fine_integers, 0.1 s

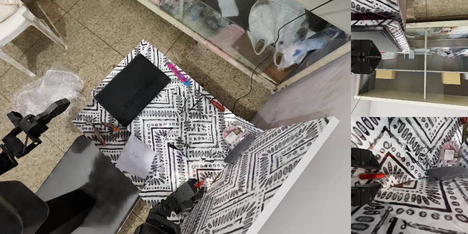R 314 -481 31, 48 -36 -80, -33 -92 21, 31. L 295 192 124, 97 -18 -17, 17 -2 99, 0. Camera 388 -315 861, 15 11 -98, 55 -83 0
31357,-48116,3099,26994,-3797,7984,3104,29548,19227,12364,14183,11885,9953,0

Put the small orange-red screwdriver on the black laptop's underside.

31770,-48343,2302,26998,-3786,8025,3023,29546,19219,12363,14174,11874,9965,0
